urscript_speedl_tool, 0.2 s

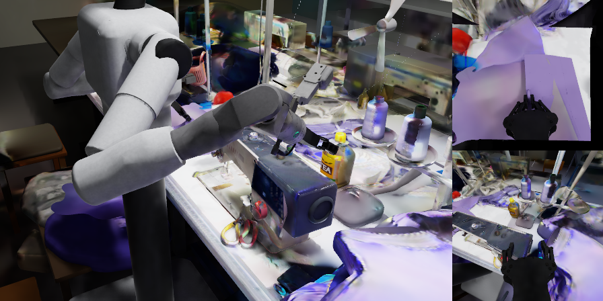R 200 445 845, 50 59 63, 78 1 -62, 72. L -149 724 1598, 58 79 20, 34 -1 -94, 9. Camera 795, 0 48 88, 100 0 0

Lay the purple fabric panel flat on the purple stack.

speedl(in_tool([0.000, 0.000, 0.000, 0.00, 0.00, 0.00]), a=5) # right
rq_move(0) # right
speedl(in_tool([-0.008, -0.232, 0.009, 0.00, 0.00, 0.00]), a=5) # left
rq_move(255) # left
